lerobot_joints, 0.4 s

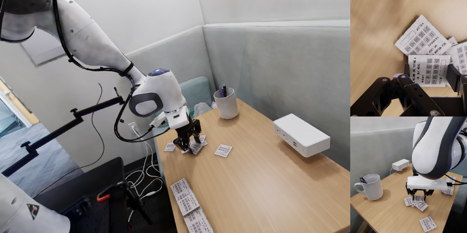R joints 49 46 -19 -124 54 166 44, 467 197 17, 2 2 -100, 89 46 3, 54. Camera 379 -370 503, 11 87 -49, 87 -32 -37
{"j1.pos": 48.7, "j2.pos": 45.6, "j3.pos": -19.3, "j4.pos": -124.1, "j5.pos": 53.7, "j6.pos": 165.8, "j7.pos": 43.9, "grip.pos": 61}

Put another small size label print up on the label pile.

{"j1.pos": 46.1, "j2.pos": 36.1, "j3.pos": -18.9, "j4.pos": -133.4, "j5.pos": 46.8, "j6.pos": 167.9, "j7.pos": 25.4, "grip.pos": 43}
